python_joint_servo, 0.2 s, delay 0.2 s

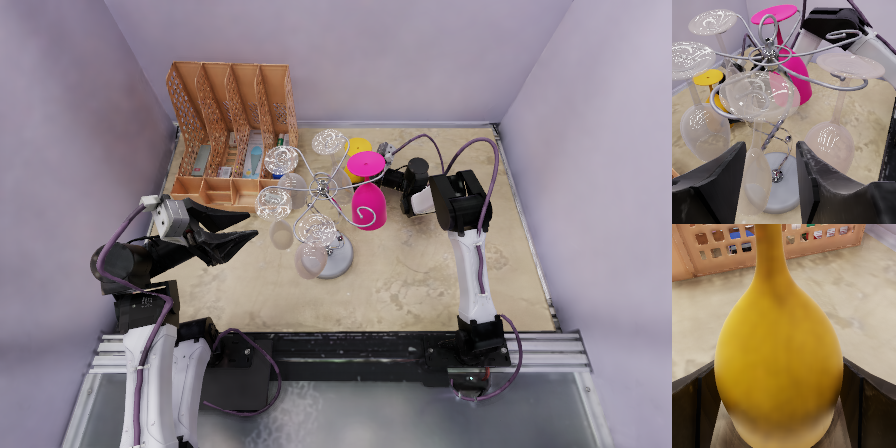R joints 11 147 79 70 -58 3, 513 -54 40, 36 93 2, 93 -35 -2, 79. L joints 13 27 29 19 72 -21, 179 173 333, 48 -87 10, -87 -49 0, 35. Camera -112 11 856, 48 -1 -87, -1 -100 0
right.servo_j([0.196, 2.561, 1.373, 1.227, -1.014, 0.048])
right.gripper.move(0.079)
left.servo_j([0.224, 0.470, 0.513, 0.338, 1.264, -0.360])
left.gripper.move(0.035)

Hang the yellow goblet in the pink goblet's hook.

right.servo_j([0.154, 2.255, 1.074, 1.136, -0.998, 0.003])
right.gripper.move(0.038)
left.gripper.move(0.036)
